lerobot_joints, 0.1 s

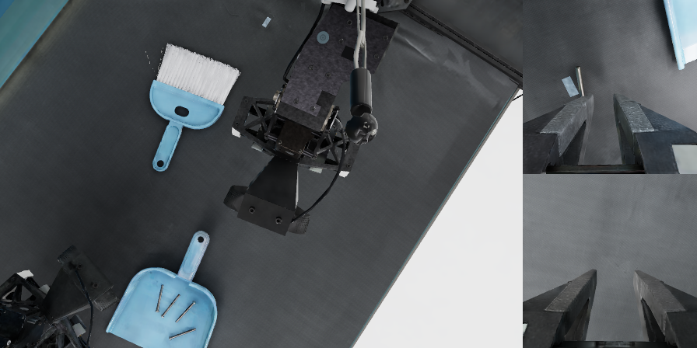R joints 12 8 19 2 63 -3, -76 -106 101, 0 1 -100, 97 24 0, 25. L joints 17 -13 60 -1 44 31, 55 279 28, 0 1 -100, -97 23 1, 13. Camera -104 6 713, 6 -9 -99, -82 -57 0
{"right_j1.pos": 11.6, "right_j2.pos": 7.6, "right_j3.pos": 18.6, "right_j4.pos": 1.7, "right_j5.pos": 63.3, "right_j6.pos": -3.3, "right_grip.pos": 40, "left_j1.pos": 17.4, "left_j2.pos": -12.5, "left_j3.pos": 59.6, "left_j4.pos": -0.8, "left_j5.pos": 43.5, "left_j6.pos": 31.1, "left_grip.pos": 21}

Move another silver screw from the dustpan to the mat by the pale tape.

{"right_j1.pos": 11.6, "right_j2.pos": 7.6, "right_j3.pos": 18.6, "right_j4.pos": 1.7, "right_j5.pos": 63.3, "right_j6.pos": -3.3, "right_grip.pos": 41, "left_j1.pos": 7.0, "left_j2.pos": -14.5, "left_j3.pos": 56.3, "left_j4.pos": -0.5, "left_j5.pos": 47.6, "left_j6.pos": 25.6, "left_grip.pos": 23}
